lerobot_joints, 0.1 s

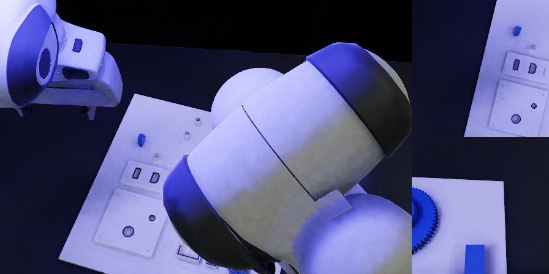R joints -103 -36 129 -162 -12 207 106, 392 -126 48, 47 -11 -87, -20 -98 1, 29. L joints 0 -38 1 -159 1 121 45, 330 253 297, -1 0 -100, -1 -100 0, 78. Camera -126 13 958, 54 3 -84, 5 -100 0
{"right_j1.pos": -102.7, "right_j2.pos": -36.5, "right_j3.pos": 129.3, "right_j4.pos": -161.6, "right_j5.pos": -11.5, "right_j6.pos": 207.1, "right_j7.pos": 105.5, "right_grip.pos": 37, "left_j1.pos": -0.3, "left_j2.pos": -37.5, "left_j3.pos": 0.8, "left_j4.pos": -159.0, "left_j5.pos": 0.6, "left_j6.pos": 120.9, "left_j7.pos": 45.3, "left_grip.pos": 100}

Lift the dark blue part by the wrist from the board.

{"right_j1.pos": -107.1, "right_j2.pos": -39.9, "right_j3.pos": 133.1, "right_j4.pos": -159.0, "right_j5.pos": -12.5, "right_j6.pos": 209.3, "right_j7.pos": 107.2, "right_grip.pos": 32, "left_j1.pos": -0.3, "left_j2.pos": -37.5, "left_j3.pos": 0.8, "left_j4.pos": -159.0, "left_j5.pos": 0.7, "left_j6.pos": 120.9, "left_j7.pos": 45.3, "left_grip.pos": 100}
